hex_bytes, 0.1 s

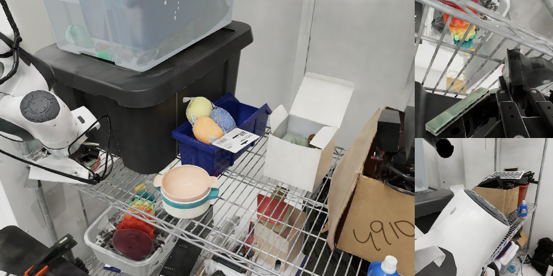R -353 636 841, -8 82 56, -99 -10 1, 16. Camera 672, 0 55 83, 100 0 0

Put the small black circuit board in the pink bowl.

8087ED731807800807FFF
